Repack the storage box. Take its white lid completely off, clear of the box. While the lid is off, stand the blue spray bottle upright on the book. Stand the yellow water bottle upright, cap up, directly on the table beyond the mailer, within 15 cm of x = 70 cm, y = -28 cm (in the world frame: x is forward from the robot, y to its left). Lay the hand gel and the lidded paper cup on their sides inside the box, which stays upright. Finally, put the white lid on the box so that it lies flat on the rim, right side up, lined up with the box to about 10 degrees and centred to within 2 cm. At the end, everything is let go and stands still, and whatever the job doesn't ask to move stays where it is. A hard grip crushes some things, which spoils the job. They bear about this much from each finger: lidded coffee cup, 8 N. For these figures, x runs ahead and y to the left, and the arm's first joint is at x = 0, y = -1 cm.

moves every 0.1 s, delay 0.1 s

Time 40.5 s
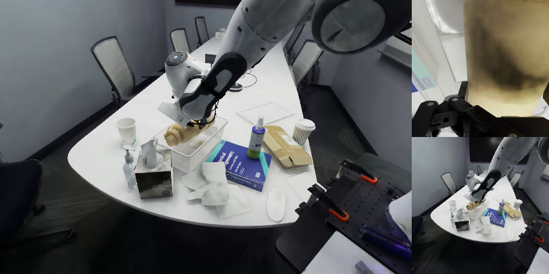C536 R492619438513589543422483560088e558498343

R496502502
R499495503499501502490
R501488504498502503490
R509470505494504507490
R516453506490505510490
R524441506485507514490
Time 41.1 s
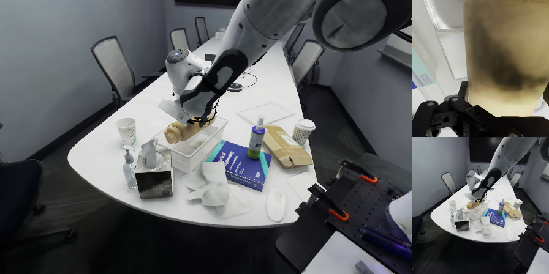C536 R493614441512590542424481562088e561493345

R528436503482508516490
R534444506480511520490
R537455507479513522490
R542470513479515524490
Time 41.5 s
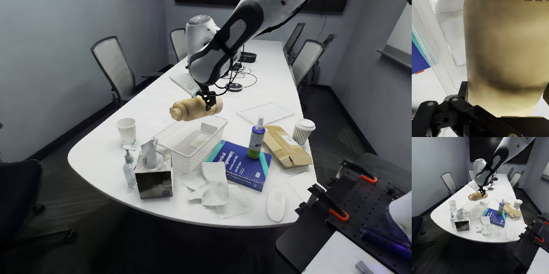C536 R502597447500596527434480573088e572480353

R544480519479517526490
R543486524480519528490
R542487527481520529490
R540485530482520529490
